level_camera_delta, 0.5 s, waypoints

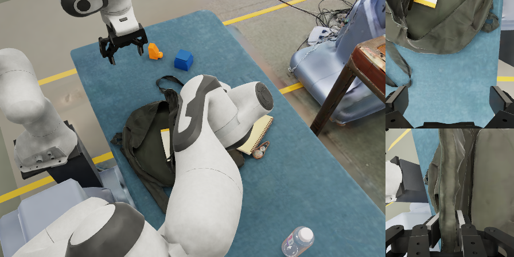R -31 826 542, -59 77 25, 81 58 12, 14. L -211 751 757, -1 100 -1, -89 -1 -46, 85. Camera 1048, 0 84 54, 100 0 0

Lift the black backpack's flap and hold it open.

R499502515499500499486
